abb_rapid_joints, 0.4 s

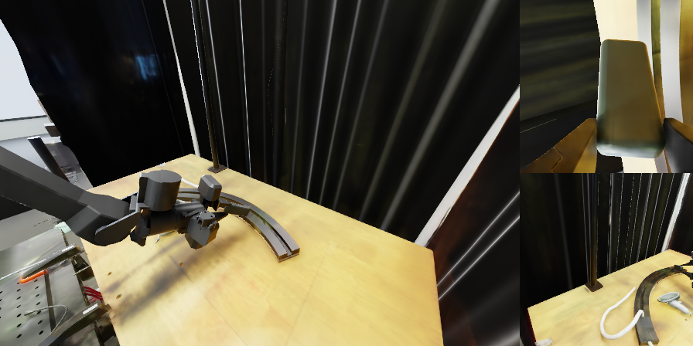R joints -19 124 62 37 -12 91, 533 -147 107, 91 -9 -40, -38 16 -91, 29. Camera 325 -460 421, 66 57 -49, 65 -76 -2
MoveAbsJ [-19.3,123.6,62.1,37.4,-12.4,91.2], vmax, fine, tool0;
g_MoveTo 29.3;

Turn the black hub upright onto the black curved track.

MoveAbsJ [-18.6,132.5,74.5,38.1,-13.8,143.5], vmax, fine, tool0;
g_MoveTo 25.5;
